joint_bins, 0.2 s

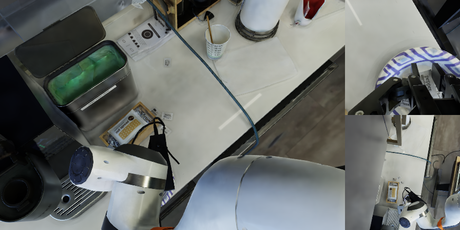R joints 8 15 21 -122 -19 116 -23, 441 189 59, -18 -33 -92, -90 44 2, 26. Camera 335 209 837, 30 -20 -93, -59 -80 -2

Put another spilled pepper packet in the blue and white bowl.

128 129 128 128 128 128 128 1
